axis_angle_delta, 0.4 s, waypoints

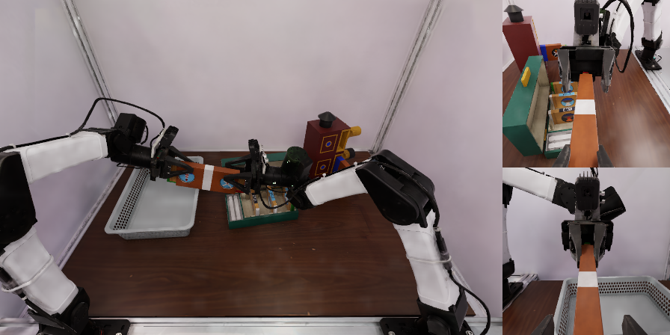R 333 70 227, -1 99 15, 100 1 0, 52. L 332 179 245, 1 -96 -28, -100 -1 1, 21. Camera -176 10 659, 77 0 -63, 0 -100 0

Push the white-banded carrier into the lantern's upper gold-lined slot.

right position: 0.0 0.2 -0.3; rotation: -0.14 0.78 -0.61 1.3; gripper: 5.2
left position: -0.1 0.0 0.0; rotation: 0.13 0.37 0.92 0.6; gripper: 0.0
